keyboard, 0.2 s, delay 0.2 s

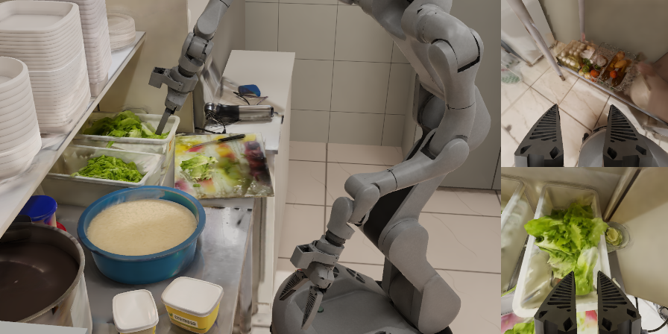R -296 999 1921, -40 90 19, 16 -14 98, 54. L 121 1292 1356, -43 88 -21, -42 1 91, 119. Base. Camera 1101, 0 52 86, 100 0 0

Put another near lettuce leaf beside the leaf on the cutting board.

R> a1 r1 s2
